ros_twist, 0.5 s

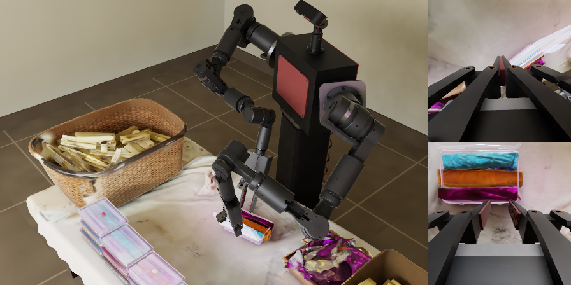R 262 182 46, 30 22 -93, 61 -80 0, 37. L 371 351 105, -24 -18 -95, 0 -98 18, 0. Camera 865 1472 1313, -28 -78 -56, -94 34 0

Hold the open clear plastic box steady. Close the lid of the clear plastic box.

right_twist: {linear: {x: 0.000, y: 0.000, z: 0.000}, angular: {x: 0.00, y: 0.00, z: 0.00}}
right_gripper: {position: 0.039}
left_twist: {linear: {x: -0.042, y: -0.032, z: 0.021}, angular: {x: 0.03, y: 0.03, z: 0.14}}
left_gripper: {position: 0.000}
